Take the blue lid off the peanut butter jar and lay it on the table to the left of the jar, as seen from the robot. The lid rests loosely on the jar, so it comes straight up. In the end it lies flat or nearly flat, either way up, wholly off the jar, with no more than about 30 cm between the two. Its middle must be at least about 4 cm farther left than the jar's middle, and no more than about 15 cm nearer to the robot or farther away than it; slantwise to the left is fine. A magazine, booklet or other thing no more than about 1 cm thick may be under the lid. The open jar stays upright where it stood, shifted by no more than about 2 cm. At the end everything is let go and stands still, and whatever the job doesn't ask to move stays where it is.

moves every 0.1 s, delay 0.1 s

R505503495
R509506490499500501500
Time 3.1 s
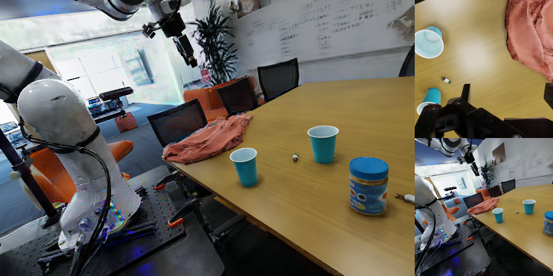C521 R484507442517597515475489596087e380424358

R519512481
R528517472498499501500
R531518471
R534520469498499501500
R535521469
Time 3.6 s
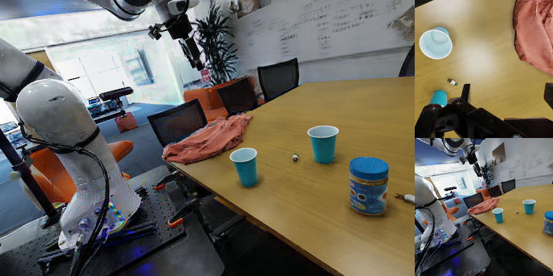C521 R490512434514598514477489597087e383423360

R537521467498499500500
R529516475
R529516475498498500500
R530516474498498500500
R535518469497498500500
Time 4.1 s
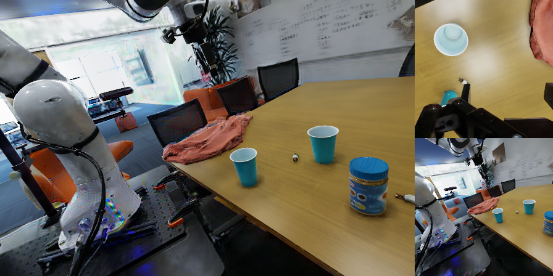C521 R499518424512598513477490597087e390422362

R529514475
R531514475
R534514475498498500500
R538516470
R533512476
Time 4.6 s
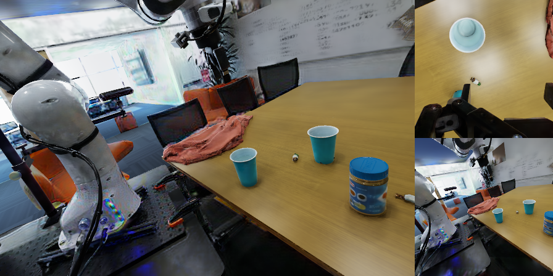C521 R508525415511599511477491597087e397420364

R534514475498498500500
R535514474497498500500
R539516470497498501500
R533513476497499500500
R534514474
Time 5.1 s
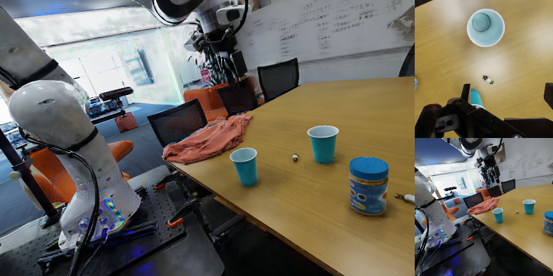C521 R517531405509599510477492597087e406420366

R536515473497498500500
R539517468497498501500
R533513474498498500500
R535515473498498500500
R536516473498498500500
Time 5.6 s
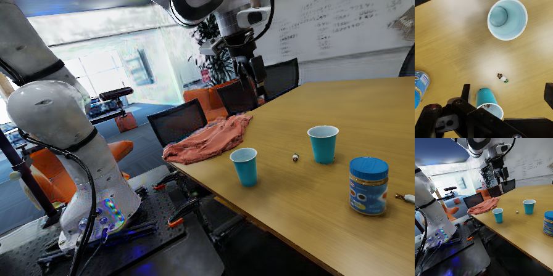C521 R526537396508599508477494597087e416421368

R539518469498498500500
R533514475
R534515474498499501500
R536516474
R539517470
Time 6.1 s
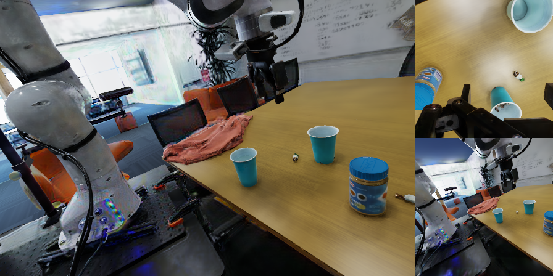C521 R535542387506600506477496597087e426423370

R533514476
R534515476499499501500
R536516476
R539518472
R532514478
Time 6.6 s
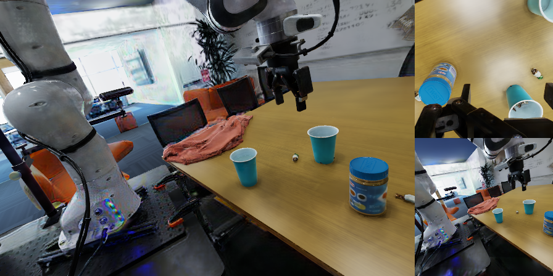C521 R544548377505600503476498597087e437426371

R533516476500499501500
R535517475
R538519472500499501500
R531515477
R531517476500499502500
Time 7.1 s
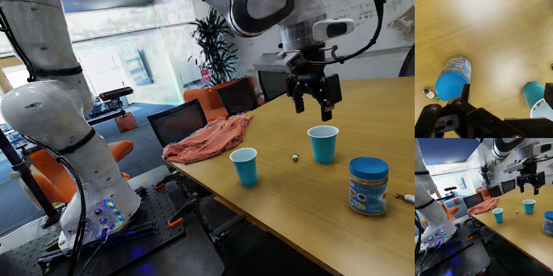C521 R554555367504600502476499597087e447431371

R532519476
R534521474500499502500
R529517479
R526519481
R523518485500499502500
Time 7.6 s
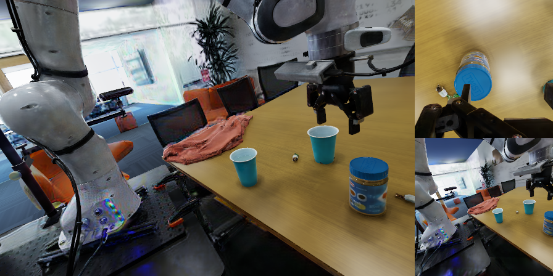C521 R562562359503600500476501597087e457438370

R521517487
R520515488
R518512489
R515509491
R512507493501499501500
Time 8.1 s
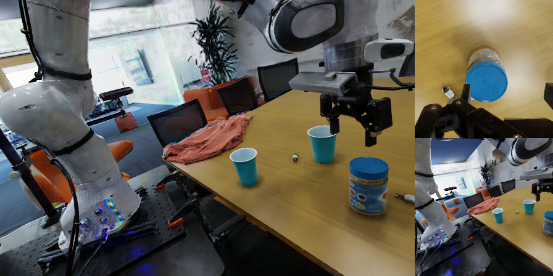C521 R566569355502600499476502597087e463443369

R510506495
R509507497
R508507497501499502500
R508507497
R507505497
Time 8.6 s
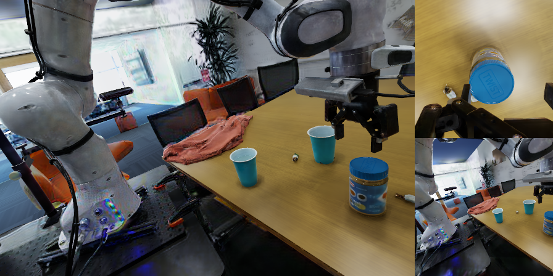C521 R568572354501600498476502597087e465446369

R507502497
R506499497
R505498497
R505497498
R504498498
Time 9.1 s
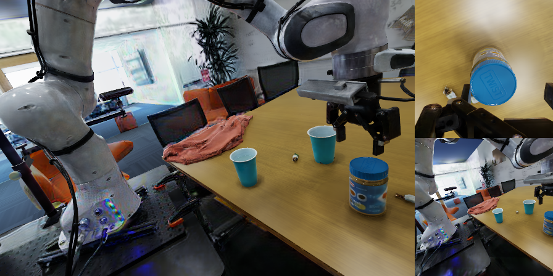C521 R568573354500600498476502597087e467447369

R504498498
R503499499
hold
hold
hold
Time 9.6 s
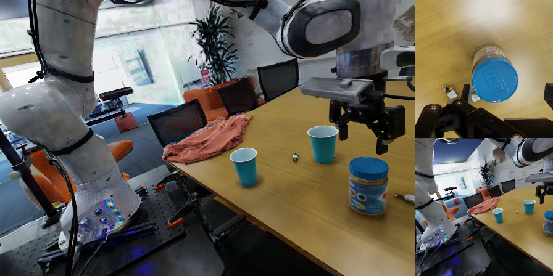C521 R569572353500600499475501597087e467448369

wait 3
R504505499
R507510497
R510518496
R512524494
R510520495
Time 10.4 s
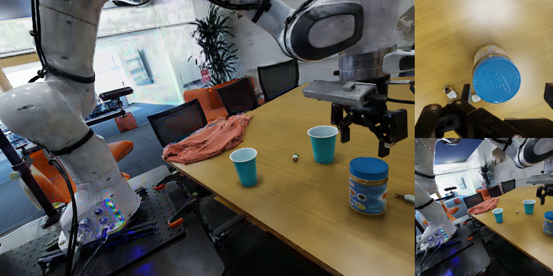C521 R570576352499600499475500597087e469450369

R508520497
R507518499
R506516500
R506513500
R506512500
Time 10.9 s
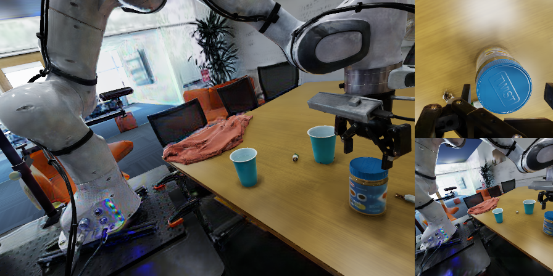C521 R571582352498600499475500597087e472455369

R506511500
R506511500
R506510500
R506509500
R506508500
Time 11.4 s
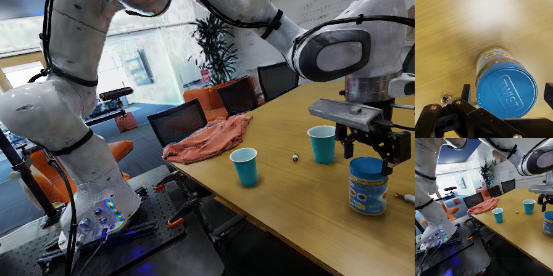C521 R571586351498600499475500597087e474457369

R506506501501500497500
R505504501501500497500
R505502500500500497460
R505501500500500497460
R505501500500500497460
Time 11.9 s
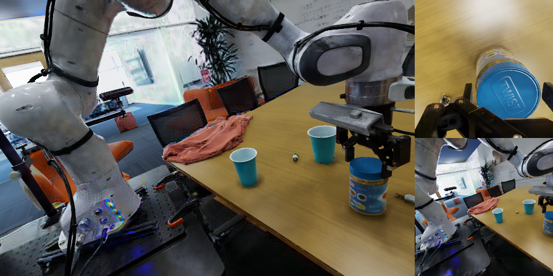C521 R571587351498600499475500597073e474457368

R504501500500500498460
R504502500500500498460
R503502500500500498460
R502502500500499498460
hold
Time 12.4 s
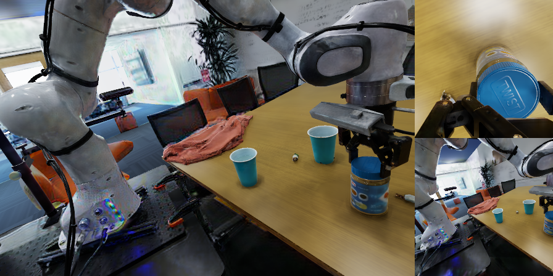C521 R573587352500600500475500597071e474457368

R498502500
R497502500
R497502500
R497502500
R497502500
R497502500
R497502500
R497502500
R497502500
R497502500
R497502500
R497497500
R497493500
R497481500
R496469501
R490460515
R481455528
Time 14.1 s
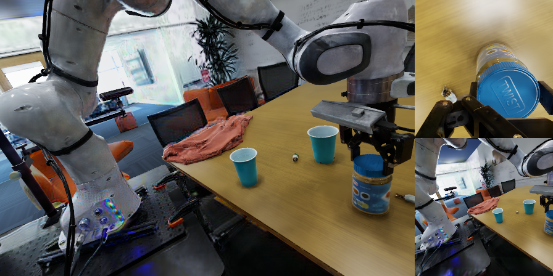C521 R575583352503600500475501597071e473456369

R471463540499500503490
R463474547499501504490
R459484547498502505490
R460496543498502504490
R462503539497502503490
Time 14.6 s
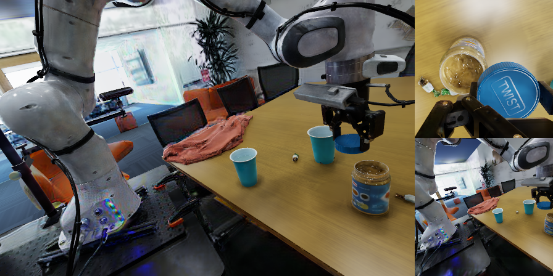C521 R569577369502600502473499596071e468449373

R465507536497502502490
R470517528497502502490
R474525521497502502490
R478531515497502502490
R485539507497502502490
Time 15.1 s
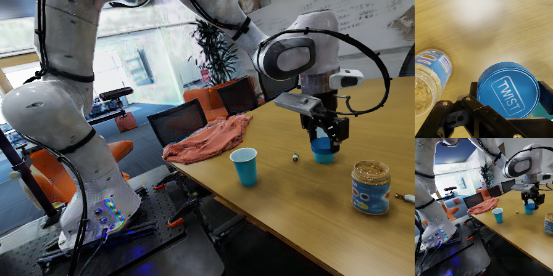C521 R561585382501600502473499596071e467449378

R490544502497502502490
R493546500498502501490
R496544499498503501490
R499539499499503501490
R501532500499503501490
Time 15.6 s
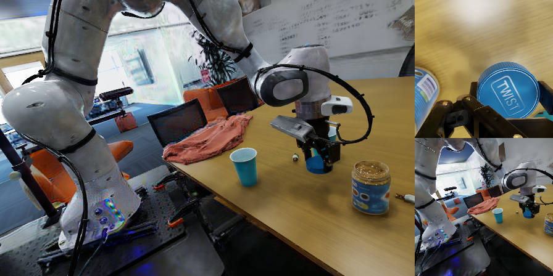C521 R558602382501600500473500596071e472456379

R504525500499503501490
R504515500500503501490
R504512500
R504509500
R503509500
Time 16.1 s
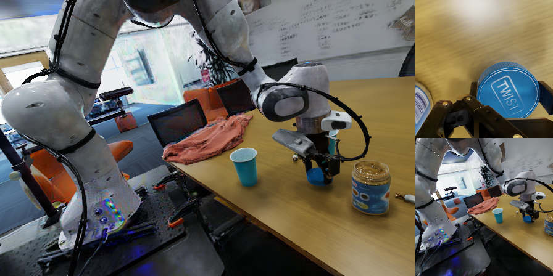C521 R558610382501600500473501596071e476462380

R503508501
R502508501
R502508501
R502506501
R502505501
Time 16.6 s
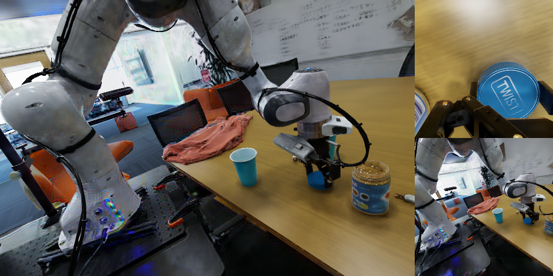C521 R558614382501600500473501596071e477465380

R502504501
R502502501
R502500500
R502499500
R502499500
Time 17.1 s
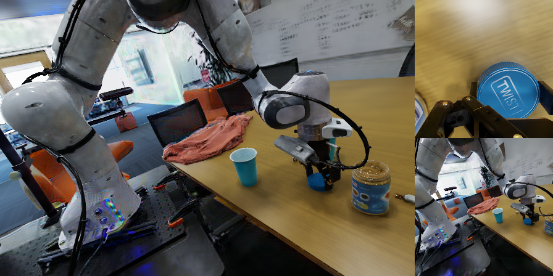C521 R558615382501600500473501596071e478466380

hold
hold
hold
R498500500
R498499500
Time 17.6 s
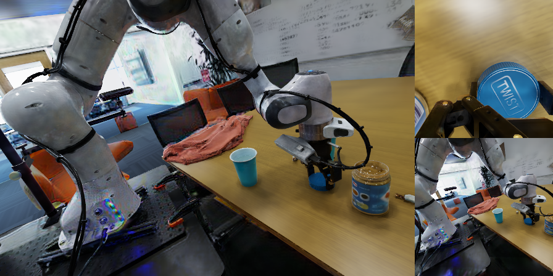C521 R559615382501600500475500597071e478466380

hold
hold
hold
R499499500499500500515
R499499500499500500515
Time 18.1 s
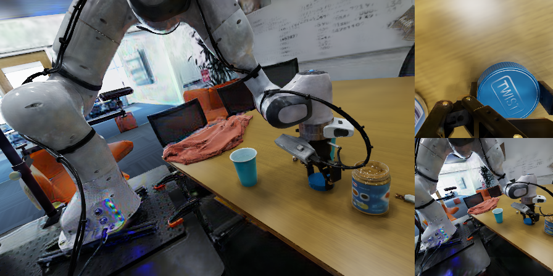C521 R559615382500600500475500597071e478466380

R499499500499499500516
R499499500499499500509
hold
hold
hold
hold
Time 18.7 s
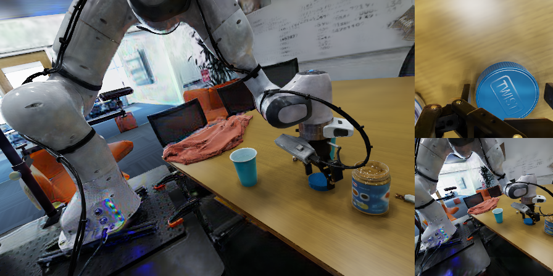C521 R559615383500600500475500597087e478466380

hold
R499500498
hold
R499494499
R499489499
R499473500
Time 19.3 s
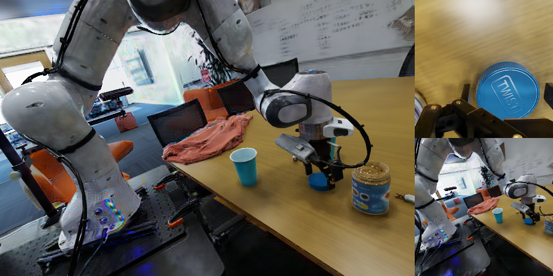C521 R559614382500600499475501597087e477465380

R499458500
R497447500
R494441499
R491450499
R489462499
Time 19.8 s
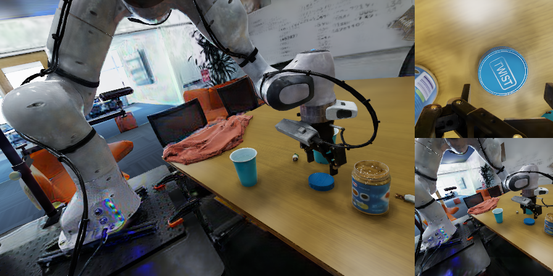C521 R561599383501600500475500597087e474458380

R489478498
R490491498
R491497498
R493500498
R494499499
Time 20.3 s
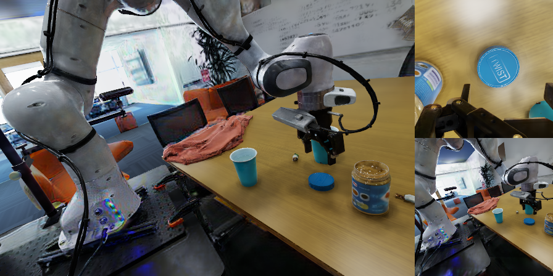C521 R560594383500600500475500597087e470453379

R495498499
R496497499
R498497500
R499497500
hold
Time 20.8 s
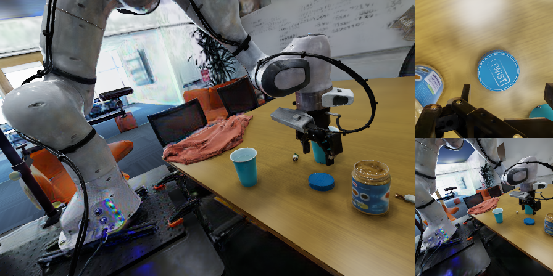C521 R558593382500600499475501597087e470452379

hold
R502501500
R502502500
R502502500
R501502500
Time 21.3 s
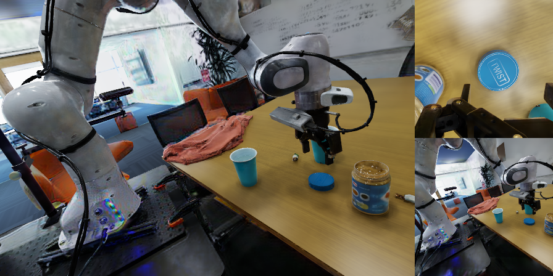C521 R558593382500600499475501597087e469452379

R501502500
R501502500
R501502501
R501502501
R501502501
R501502501
R501502500
R501502501
R501501501
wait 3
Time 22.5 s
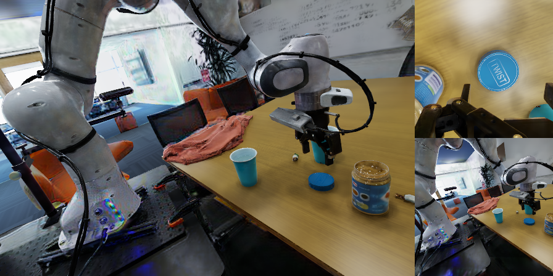C521 R558593382500600499475501597087e469452379

hold
hold
hold
hold
hold
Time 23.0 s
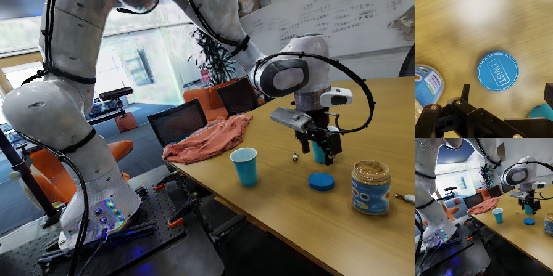C521 R558593382500600499475501597087e469452379

hold
hold
hold
hold
hold
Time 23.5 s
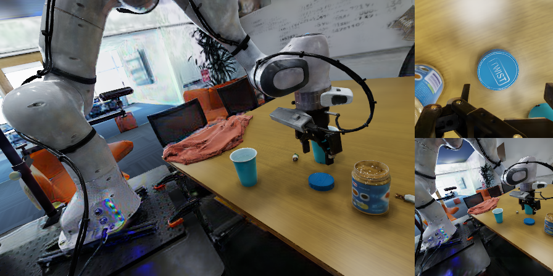C521 R558593382501600499475501597087e469452379

done
